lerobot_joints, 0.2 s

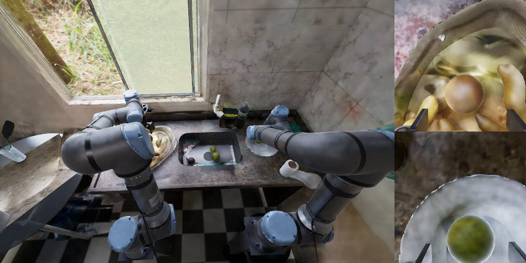R joints -90 -105 -117 -36 90 15, 557 -439 189, 20 0 -98, -25 -97 -5, 88. L joints -73 -109 -99 -62 90 31, 597 350 236, 0 0 -100, -26 -97 0, 88. Camera -100 15 1060, 64 -2 -77, -3 -100 -1
{"right_j1.pos": -89.5, "right_j2.pos": -105.4, "right_j3.pos": -116.8, "right_j4.pos": -36.2, "right_j5.pos": 90.2, "right_j6.pos": 15.0, "right_grip.pos": 100, "left_j1.pos": -73.4, "left_j2.pos": -108.9, "left_j3.pos": -99.1, "left_j4.pos": -62.2, "left_j5.pos": 90.3, "left_j6.pos": 31.2, "left_grip.pos": 100}

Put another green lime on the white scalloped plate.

{"right_j1.pos": -78.5, "right_j2.pos": -95.5, "right_j3.pos": -124.0, "right_j4.pos": -39.4, "right_j5.pos": 88.0, "right_j6.pos": 25.9, "right_grip.pos": 100, "left_j1.pos": -73.4, "left_j2.pos": -108.9, "left_j3.pos": -99.1, "left_j4.pos": -62.2, "left_j5.pos": 90.3, "left_j6.pos": 31.2, "left_grip.pos": 100}
